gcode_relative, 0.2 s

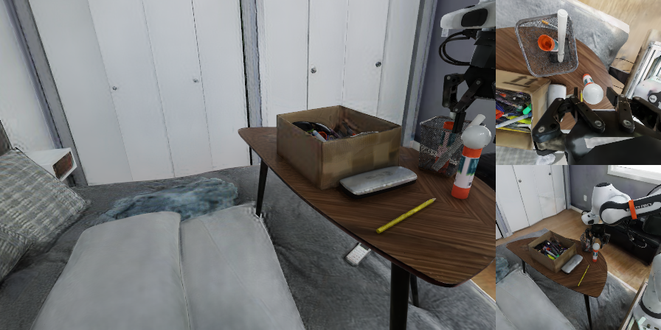R 384 -55 128, 0 0 -100, -98 -21 0, 62. Camera 35 478 319, 87 -26 -42, -31 -95 -5

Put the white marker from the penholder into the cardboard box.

G91 G1 X-0.3 Y0.4 Z17.3 A0.0 B0.0 C0.0 S61.9
